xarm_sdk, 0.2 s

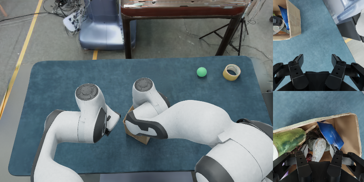R 397 7 135, 0 0 -100, -72 70 0, 54. L 300 184 257, 0 0 -100, -86 51 0, 65. Camera -25 27 1166, 49 1 -87, 0 -100 -1
right.set_servo_cartesian([397.3, 7.0, 135.2, -179.8, 0.1, -134.2])
right.set_gripper_position(537)
left.set_servo_cartesian([300.0, 183.8, 257.0, 179.8, 0.1, -120.8])
left.set_gripper_position(651)

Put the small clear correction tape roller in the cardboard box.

right.set_servo_cartesian([397.3, 3.4, 186.6, -179.9, 0.1, -134.2])
left.set_servo_cartesian([300.2, 183.8, 257.2, 179.9, 0.2, -120.7])
left.set_gripper_position(652)
